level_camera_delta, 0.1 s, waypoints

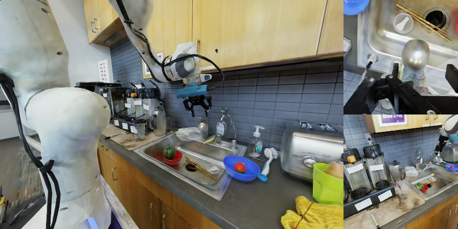R 149 131 621, 26 94 23, -87 13 47, 68. Camera 367, 0 19 98, 100 2 0

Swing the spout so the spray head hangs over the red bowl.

R515553513499501501511
